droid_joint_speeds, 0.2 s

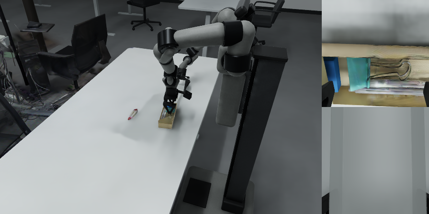R joints -43 73 -77 -90 13 -16 -41, 312 -284 20, 0 50 -87, 100 -1 0, 75. L joints -86 10 -115 -98 -10 4 -41, 288 -31 57, 1 -1 -100, -17 99 -1, 89. Camera -34 1058 870, 27 -77 -58, -95 -33 0

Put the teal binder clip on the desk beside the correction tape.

[0.00, 0.00, 0.00, 0.00, 0.00, 0.00, 0.00, 0.24, 0.03, 0.03, 0.03, -0.03, -0.04, 0.01, -0.03, 0.00]
